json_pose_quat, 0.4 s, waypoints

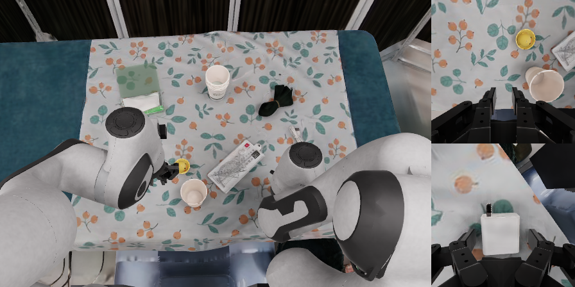R 281 -243 23, -8 3 -100, -82 57 8, 72. L 313 84 156, -2 -4 -100, 5 -100 4, 24. Camera 30 -48 1080, 38 -2 -92, -1 -100 2
{"right": {"position": [0.281, -0.243, 0.023], "rotation": [0.031, 0.462, -0.886, -0.030], "gripper": 0.072}, "left": {"position": [0.313, 0.084, 0.156], "rotation": [0.021, 0.999, 0.027, -0.008], "gripper": 0.024}}

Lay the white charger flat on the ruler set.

{"right": {"position": [0.281, -0.248, 0.024], "rotation": [0.037, 0.472, -0.881, -0.017]}, "left": {"position": [0.307, 0.164, 0.181], "rotation": [0.025, 0.999, 0.018, -0.010], "gripper": 0.023}}
